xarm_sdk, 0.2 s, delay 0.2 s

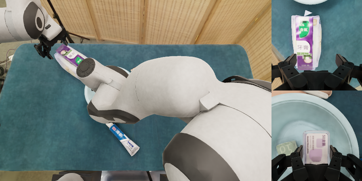R 423 89 76, 8 -19 -98, -91 -42 0, 54. L 583 359 202, -1 0 -100, -85 53 0, 85. Camera 142 -19 858, 38 2 -93, 6 -100 1
right.set_servo_cartesian([422.9, 89.2, 76.0, 179.8, -11.7, -65.0])
right.set_gripper_position(541)
left.set_servo_cartesian([582.6, 359.2, 202.1, 179.8, -0.4, -122.2])
left.set_gripper_position(849)

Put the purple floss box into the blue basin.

right.set_servo_cartesian([426.5, 92.8, 36.8, 179.8, -11.9, -64.5])
right.set_gripper_position(139)
left.set_servo_cartesian([582.7, 359.2, 202.1, 179.9, -0.3, -122.3])
left.set_gripper_position(850)
